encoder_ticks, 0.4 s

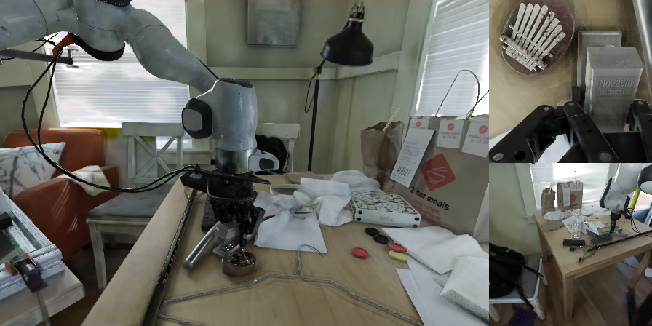R joints 9 63 -56 -117 78 131 -94, 416 358 14, 0 0 -100, -100 1 0, 40. Camera 712 -23 327, -56 78 -27, 81 59 1
2154,2767,1412,715,2933,3534,982,40

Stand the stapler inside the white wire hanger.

2154,2767,1412,715,2931,3533,982,0
